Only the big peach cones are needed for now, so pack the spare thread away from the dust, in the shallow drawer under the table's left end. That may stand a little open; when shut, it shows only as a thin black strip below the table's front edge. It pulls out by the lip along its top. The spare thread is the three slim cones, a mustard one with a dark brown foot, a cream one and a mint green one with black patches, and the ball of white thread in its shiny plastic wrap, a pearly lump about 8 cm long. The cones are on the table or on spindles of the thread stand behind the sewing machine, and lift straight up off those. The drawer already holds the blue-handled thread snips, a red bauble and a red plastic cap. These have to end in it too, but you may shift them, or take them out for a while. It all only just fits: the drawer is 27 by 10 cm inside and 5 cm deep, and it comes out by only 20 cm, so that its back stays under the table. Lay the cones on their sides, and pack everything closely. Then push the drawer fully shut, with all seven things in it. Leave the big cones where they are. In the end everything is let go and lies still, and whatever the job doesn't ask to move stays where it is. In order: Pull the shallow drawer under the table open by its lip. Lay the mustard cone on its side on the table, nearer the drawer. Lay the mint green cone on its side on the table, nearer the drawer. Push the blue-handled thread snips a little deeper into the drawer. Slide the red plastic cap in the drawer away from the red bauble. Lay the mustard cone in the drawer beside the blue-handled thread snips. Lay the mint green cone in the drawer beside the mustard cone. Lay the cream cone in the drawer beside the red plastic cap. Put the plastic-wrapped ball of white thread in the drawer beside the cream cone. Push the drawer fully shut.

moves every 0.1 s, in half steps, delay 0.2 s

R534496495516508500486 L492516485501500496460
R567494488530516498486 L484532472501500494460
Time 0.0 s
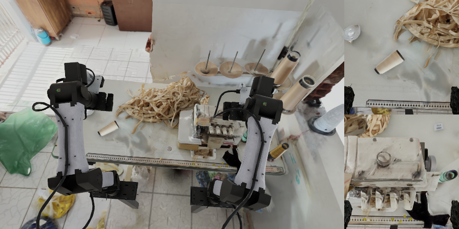C558 R568656352502588547600502493094 L430656360502588547600500496094

R613490471547528493493 L467558444504494487460
R634474464562530485500 L461562429512494484481
R644468462565528476500 L453572416520486483490
R647466470562522468500 L453574418524484484500
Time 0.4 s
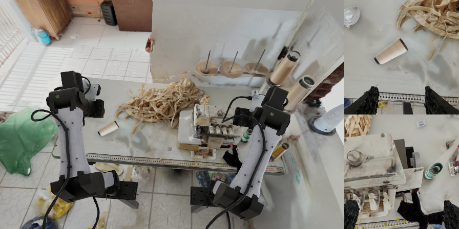C558 R585661345513582556596504473081 L423668351503591542600495505037

R650466475555512459500 L452580422528476488500
R654466473548506454500 L451580427533470491500
R628496465542498453500 L449580429537460492500
R605528460538492454500 L445578431540454496500
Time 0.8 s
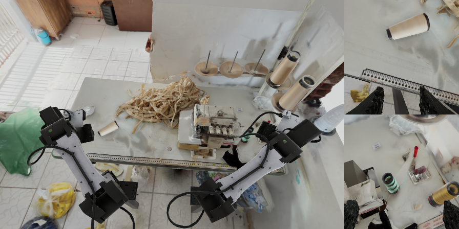C558 R610663334535565568588502452081 L413685332500588547594484530037

R562576456531486463500 L444576434543450490500
R534588456527482466500 L442574434546448485500
R516590457526482468500 L445570446549452478500
R512590456526482470500 L449570455552456470500
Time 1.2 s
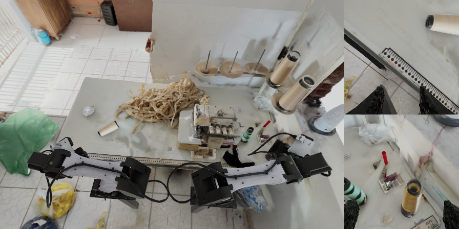C558 R623681323543553573585503448081 L404702316487582556572469562037

R512588458523486478500 L460562478554470468500
R510588460522490487500 L468552491554478470500
R507542481516490485500 L479544505552486472500
R506502497511488480500 L484538513550488472500
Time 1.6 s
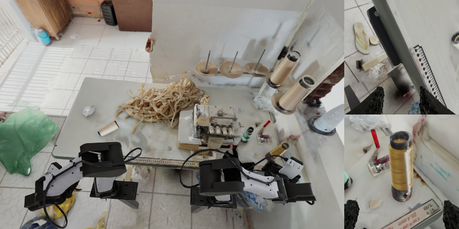C558 R624700314544546577585507448081 L399716308490572568546442568037

R505472509507488479500 L486538516550488472500
R501474508506490483500 L484538515551486474500
R499480506506492489500 L477540510549484478500
R497482507507492491500 L470540504548480481500
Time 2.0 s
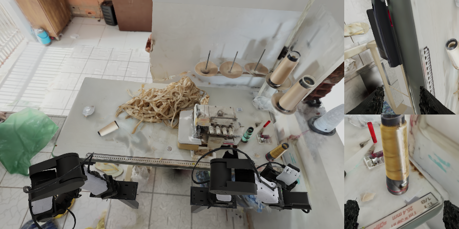C558 R625705312544542579586506449081 L399726309500556583525420554037

R499486504505494493500 L468542503546478483500
R498492502 L472542504546476483500
R500496500 L476534504540478486500
L480526503534478487500
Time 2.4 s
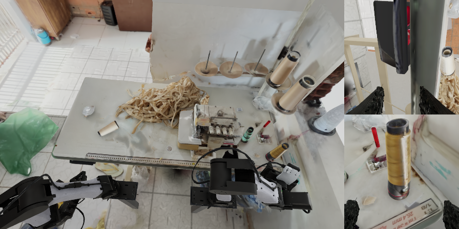C558 R624703313543539582588504452081 L398737310502537593507407536037

L482504501523484492500
L484488500518486495500
L486478502512490498500
L490478501512490496500
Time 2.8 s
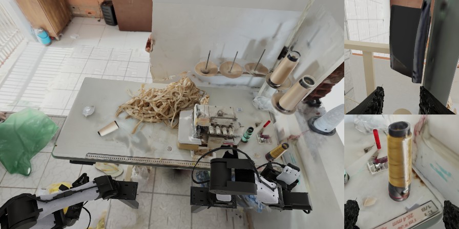C558 R624702313543538582588503453081 L397744310498525597500403525037

L492478501512492496500
L492478501512492496500
L494480503511494494500
L501480504511496490500
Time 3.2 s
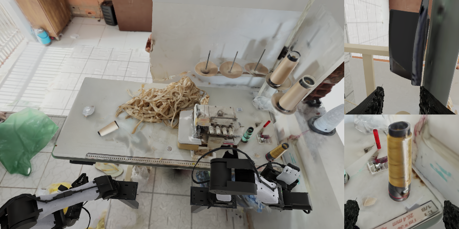C558 R624702313543538582588503453081 L395744310495524597502403524037

L505482505508498489500
L507486505506500489500
L507490503505500491500
L504496501
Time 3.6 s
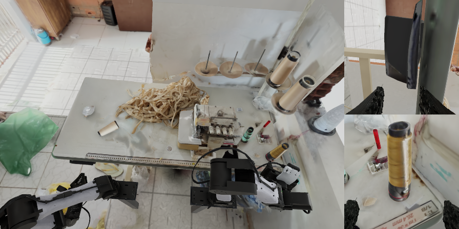C558 R624702313543538582588503453081 L395743310493522597500402522037

hold
hold
hold
hold
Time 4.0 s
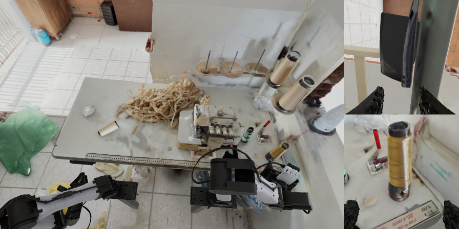C558 R624702313543538582588503453081 L395741311494520598497402519037

R519514519499504496500 L483502519498498500500
R537526541499506494500 L465504538498496500500
R540548563499506494500 L459504549
R538562575502506498500 L457506549495498507500
R538550563501508496500 L461504538496494511500
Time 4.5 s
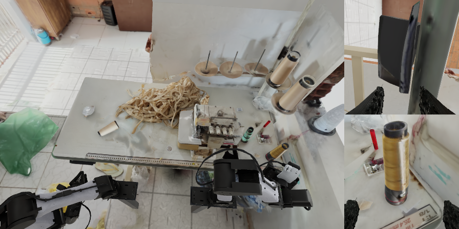C558 R627707318542538582589503454081 L393742315496519598493402519037

R540532553501510494500 L464504532496494513500
R542512548500510490500 L472504527496494515500
R540510551500508490500 L474504526496494515500
R535510547501506492500 L477502524496496515500
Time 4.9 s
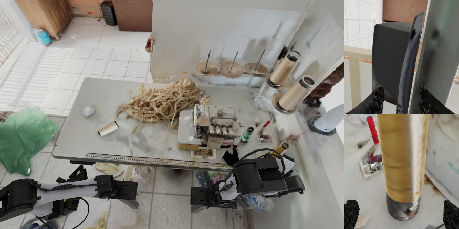C558 R631716328541540582588506454081 L391743321496520598491402519037

R537504543501506492500 L479500523498498516500
R530494528502506490500 L478498513498498516500
R523488519503506491500 L477496508499498518500
R516486510501504492500 L478494501499496518500
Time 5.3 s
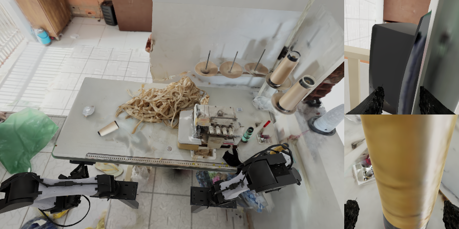C558 R633720333540541582588506454081 L391744325496520598490403520037

R513488508501504494500 L480492503499498518500
R509488509501502494500 L482492503499498518500
R509490509501502494500 L482492503499498518500
R507492507 L484494502498500516500
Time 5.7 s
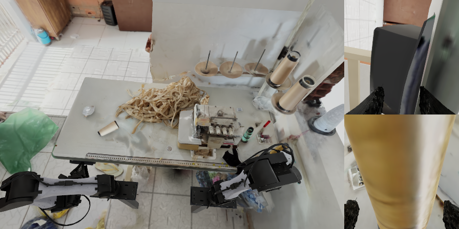C558 R634720334542540582588505452081 L391744325495520598490403520037

R507494505 L488498502498500512500
R504498501 L492502499499500508500
L496502499
hold
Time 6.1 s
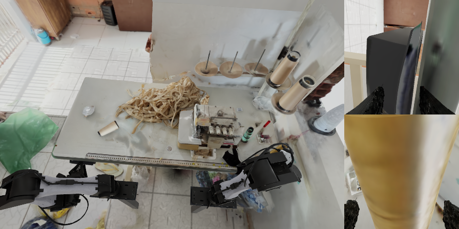C558 R635718335543538581588503452081 L389743325494521598496402521037

hold
hold
R498500500500500500460 L500500500500500502463
R498500500500500500460 L502500500500500500463
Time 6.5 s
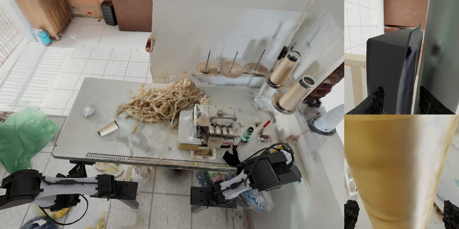C558 R636719335544538581587503452081 L389743325493521598497402520037

R498500500500500500460 L502500500500500500484
R498500500500500500460 L502498500502500498484
R498500500500500500467 L502498500502500498484
R498500500500500500467
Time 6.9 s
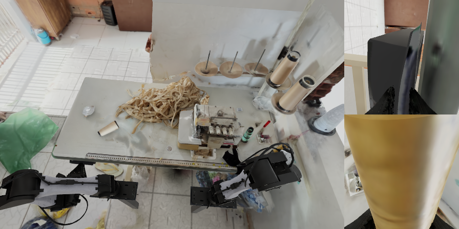C558 R636719335544538581587503452035 L389743325493521598498402521017

R498500500500500500467
R494480499499500504490 L509494480502502498490
R490460498498500510490 L514492459501506496490
R491422497498500510490 L514490429503506493490
R496390499499500506490 L513490409503506493490
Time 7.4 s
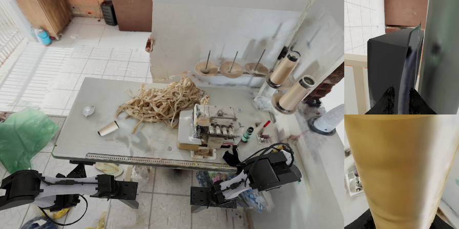C558 R635718335543539581587504452035 L389743324494521598499402521017

R498380498498500502490 L511490397503506493490
R494390499499500504490 L508492394503506493490
R487440496497498509490 L506492392503504491490
R485482496496498511490 L504492392501502492490
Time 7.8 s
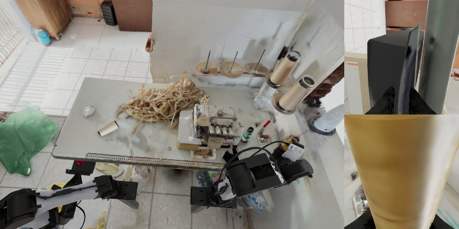C558 R637699336545536582587500451035 L388743309492521597499402521017

R483510494496498513490 L502494393499498492490
R485508496497500509490 L500494391499494490490
R489500496 L501494397499492490490
R491498497 L500496403498492488490
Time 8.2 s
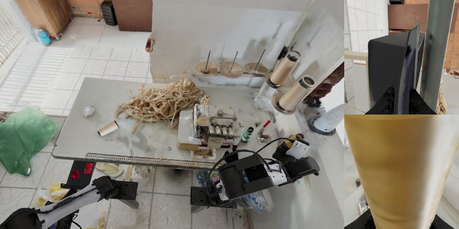C558 R637694336544537581587502451035 L386743292490523597500403523017

R493496497 L499498423500494488490
R496494499 L497500440502496490490
R498494498 L499500464504498489490
R500496498 L499500480504498489490
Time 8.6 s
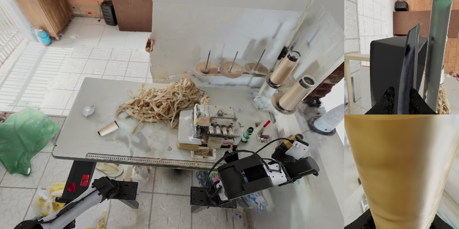C558 R636695335544539581587504451035 L385743278485526595500404526017

L500500490504498489490
L501500494504498489490
L501500494504498489490
L501500494504498489490
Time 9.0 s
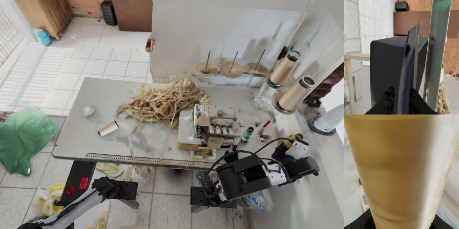C558 R636694335544538581587504451035 L385743275485526595500404527017

L501500494504498489490
L501500494504498489490
L501500494503498491490
L499500494501498492490
L501500494501498492490
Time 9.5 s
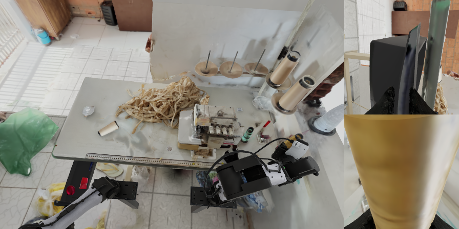C558 R636694335544538581587503451035 L385743275485525596499403525017

L501500494499498492490
L501500494499498492490
L501500494499498494520
L501500494499498494520
L501500496499500494517
L507498509
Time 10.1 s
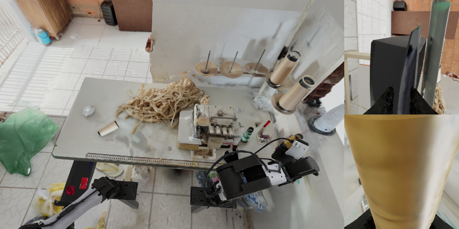C558 R636694335544538581587503451035 L385744274485525596496403525027

L508498513502506502500
L508498513503506504500
R496466501496500488490 L509490491497506507525
R494432499492502477490 L509482466493506509525
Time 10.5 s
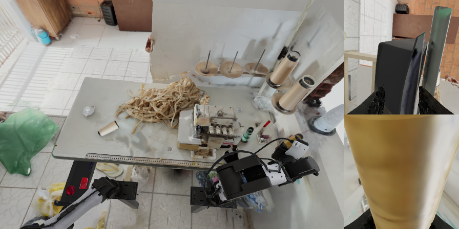C558 R636694335544538581587503451035 L384744272483526595493404525035

R491384495488506463490 L509462466480520527513
R492350499487506453490 L505442469466534546500
R486336502486506449490 L505422481452544560500
R480344501485506454490 L504410487445550567500
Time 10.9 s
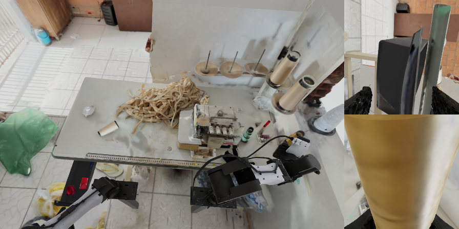C558 R634679335551532580586487451035 L385742269485530594502405531060

R438390505482500462490 L508414499443554567500
R400428509479494469490 L508426499441554567500
R365468514478484475490 L509440509445560567500
R352490514478480477490 L506452515445564567500
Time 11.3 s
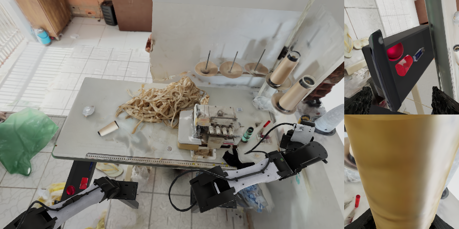C558 R628657337556522580581464453035 L384728268491549587534420549060

R354514514477474483490 L502466530447572565500
R358532513476472487490 L500476540451578562500
R363536515474466488490 L498482543453580562500
R361534515472462486490 L494484541455582561500
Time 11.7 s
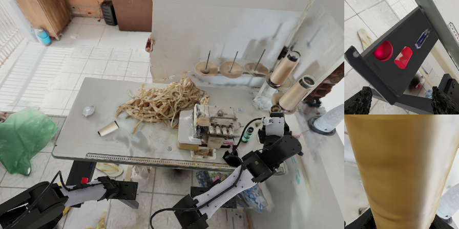C558 R598647341543516589578445472035 L386717274501568574573449545060

R361530515469454484490 L493486537457580561500
R363520515469452482490 L489484536459578561500
R364506510468448478490 L488488528464564554500
R362498509470444474490 L485490520466552546500
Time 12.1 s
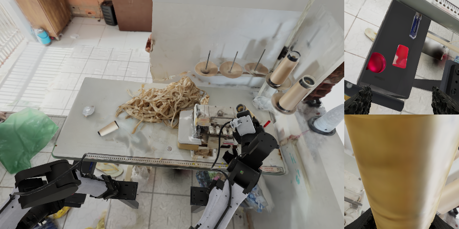C558 R574649345519522596577437499035 L387713283509579561594473521060

R366508512465444469490 L481498505475532534500
R369526520458444466490 L479504493482518525500
R368538522456446460490 L478508485487508520500
R369540520457448454490 L477508483489506518500
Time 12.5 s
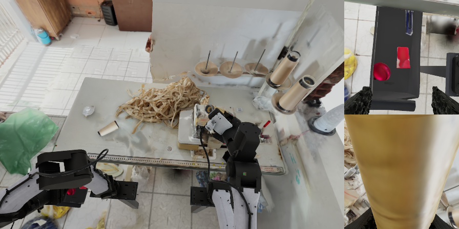C558 R546647347483533593561430536035 L388710289510586550599489499060

R369538518462450447490 L475506483489506518500
R371536515467452442490 L476504485489506518500
R381554514468456436490 L478504487490504516500
R391574512467458430490 L484502490494502511500
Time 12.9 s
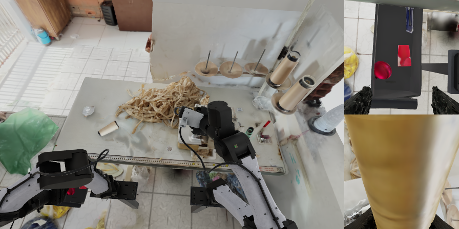C558 R520652351462558573526431568035 L387710289509587548600491497060

R414604505466462422490 L489502496497502507500
R430624502465466416490 L494502499
R441640499467466412490
R447644498469466412490
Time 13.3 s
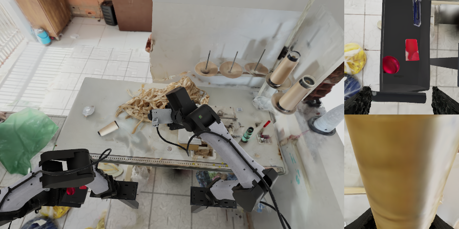C558 R498663354468580551485443581035 L385710287504589545600497496060

R451642497472464411490
R451640495477462412490
R453638497482464418490
R457638496482464424490
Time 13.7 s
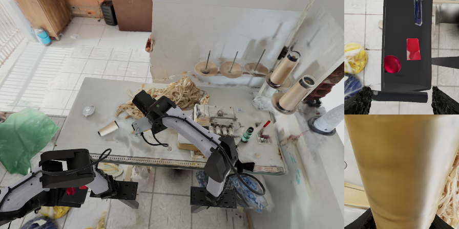C558 R483686355494594533451469581035 L385710287504590544600498496060

R479634497487474441490
R498630498491484457490
R519614495496492470490
R522608497499496478490
